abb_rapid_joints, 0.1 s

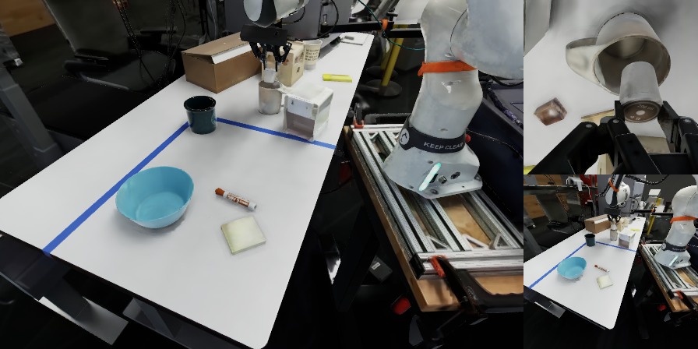R joints 6 22 -55 -134 10 155 57, 330 -448 159, -8 -25 -97, 94 -35 1, 38. Camera 404 509 535, -3 -73 -68, -100 4 1
MoveAbsJ [6.4,22.0,-55.1,-133.7,10.1,154.7,56.6], vmax, fine, tool0;
g_MoveTo 38.3;

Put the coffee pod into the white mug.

MoveAbsJ [6.3,19.8,-54.6,-134.1,10.9,152.2,54.8], vmax, fine, tool0;
g_MoveTo 0.5;
